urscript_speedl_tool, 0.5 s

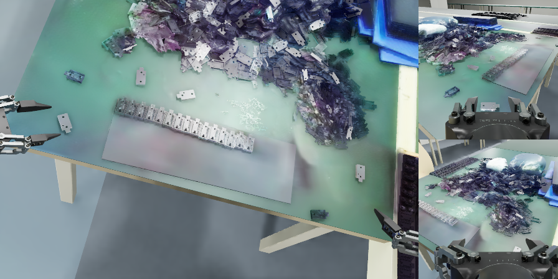R 517 696 194, -29 58 76, 93 0 36, 103. L -81 820 330, 83 42 36, 39 0 -92, 54. Camera 864, 23 90 36, 97 -25 0

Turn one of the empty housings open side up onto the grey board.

speedl(in_tool([0.000, 0.000, 0.000, 0.00, 0.00, 0.00]), a=5) # right
rq_move(0) # right
speedl(in_tool([-0.023, -0.008, 0.049, 0.00, 0.00, 0.00]), a=5) # left
rq_move(121) # left
